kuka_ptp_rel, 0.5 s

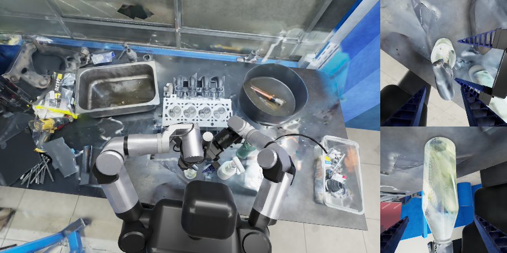R joints 65 -176 -54 -74 -10 -77 146, 291 6 156, -55 61 -57, -74 -67 0, 103. L joints 44 164 92 -106 133 84 -32, 263 36 258, -1 1 -100, 70 -72 -1, 57. Camera 62 36 1165, 39 3 -92, 10 -99 1

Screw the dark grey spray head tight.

R: PTP_REL {A1 0.08, A2 0.09, A3 -0.03, A4 1.44, A5 0.03, A6 -1.55, A7 0.02}
R: GRIP(102.9)
L: PTP_REL {A1 -0.90, A2 0.18, A3 0.63, A4 2.23, A5 1.15, A6 2.32, A7 1.09}
L: GRIP(102.9)
